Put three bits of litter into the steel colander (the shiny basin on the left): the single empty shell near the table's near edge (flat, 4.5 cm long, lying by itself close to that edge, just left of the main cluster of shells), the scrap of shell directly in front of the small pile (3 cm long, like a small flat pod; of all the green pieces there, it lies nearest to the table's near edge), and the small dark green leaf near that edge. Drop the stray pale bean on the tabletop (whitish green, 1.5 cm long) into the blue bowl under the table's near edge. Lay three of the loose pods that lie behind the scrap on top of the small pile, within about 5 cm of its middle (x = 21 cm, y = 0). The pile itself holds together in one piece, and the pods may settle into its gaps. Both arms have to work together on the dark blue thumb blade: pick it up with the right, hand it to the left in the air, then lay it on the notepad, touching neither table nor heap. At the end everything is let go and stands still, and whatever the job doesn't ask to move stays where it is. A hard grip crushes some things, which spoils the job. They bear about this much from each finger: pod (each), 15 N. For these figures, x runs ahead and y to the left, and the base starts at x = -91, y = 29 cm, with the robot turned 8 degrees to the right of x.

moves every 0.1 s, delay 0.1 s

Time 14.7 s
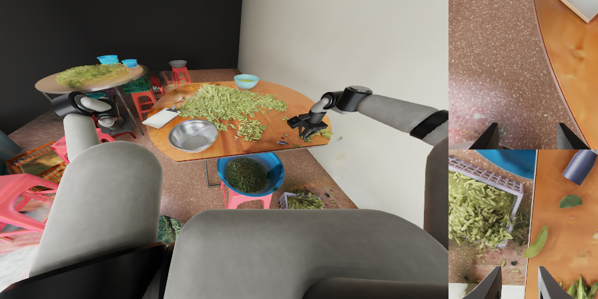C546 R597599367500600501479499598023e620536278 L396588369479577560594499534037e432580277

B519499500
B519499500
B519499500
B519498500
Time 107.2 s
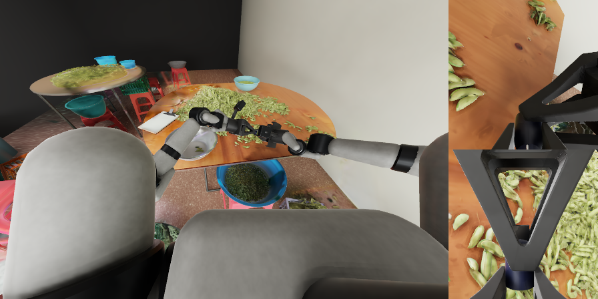C546 R539596366435535567523424561017e619544271 L539594365591539516536448423017e448583290

hold
hold
R500499500500500501516
R500499500500500501516
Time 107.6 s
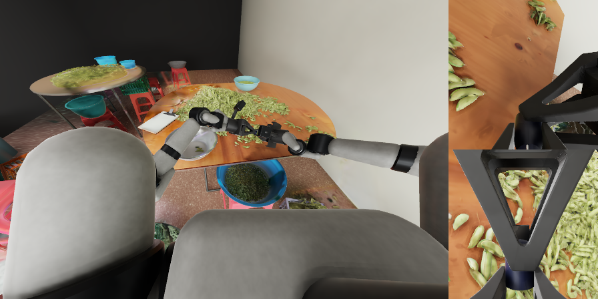C546 R539596366435535567523424561019e619544271 L539594365591539516536448423017e448583290

R500499500500500500510
hold
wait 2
R509494492 L487494498501496502500
R518489483 L475489496501492503500
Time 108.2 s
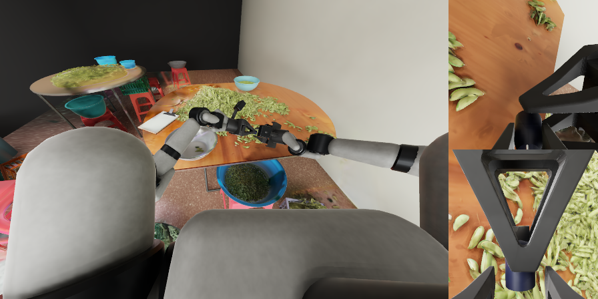C546 R540595365435535567523424561032e619543270 L538594365590540517537448423016e447583290

R529487483500500500540 L467486495501491503500
R534488487500501500540 L466490494501491503500
R537489494500501499540 L466491495501491504500
R536489499500501500524 L466492497501491504500
